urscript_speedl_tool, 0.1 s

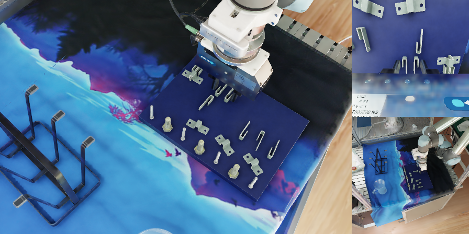R 146 688 457, 0 100 0, -80 0 60, 42. Camera 725, 5 87 49, 100 -5 0

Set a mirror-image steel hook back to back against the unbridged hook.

speedl(in_tool([-0.001, 0.004, 0.008, 0.00, 0.00, 0.00]), a=5)
rq_move(159)
